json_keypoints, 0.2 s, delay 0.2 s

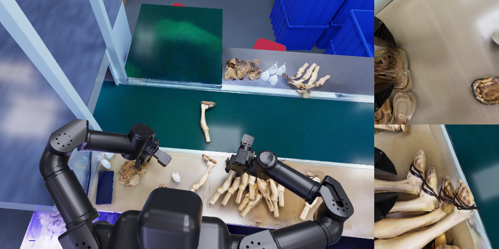R 349 -247 44, 1 0 -100, -35 -94 -1, 29. L 357 193 28, -16 20 -97, -85 47 24, 56. Camera -5 -37 1158, 47 2 -88, 8 -100 2
{"right": {"points": [347.8, -247.6, 164.3, 357.4, -224.0, 44.5, 340.0, -270.0, 44.1]}, "left": {"points": [376.9, 169.1, 144.3, 325.3, 210.8, 37.4, 389.6, 175.2, 19.3]}}

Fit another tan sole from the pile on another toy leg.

{"right": {"points": [347.3, -247.0, 154.5, 356.6, -223.2, 34.6, 339.1, -269.6, 34.3]}, "left": {"points": [378.1, 169.3, 134.8, 326.2, 211.6, 28.0, 391.7, 175.4, 9.6]}}
